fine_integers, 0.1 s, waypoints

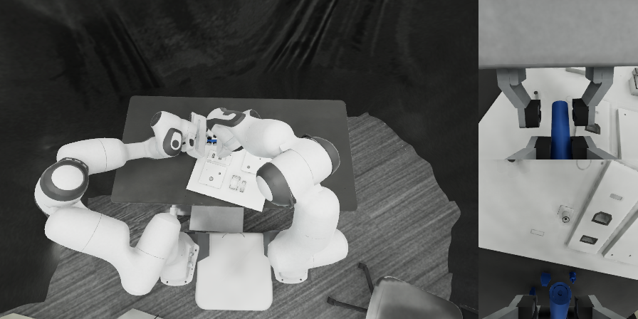R 484 78 115, 0 64 -77, -100 0 0, 28. L 482 108 112, -2 -64 -77, -100 3 0, 14. Camera 39 -43 1177, 31 1 -95, -2 -100 -1
48375,7781,11480,-18194,18186,6536,2757,48154,10753,11208,17826,-18401,6443,1398

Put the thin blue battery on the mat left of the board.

48313,3781,13480,-19235,17754,6420,2751,48170,11753,11208,17886,-18295,6565,0
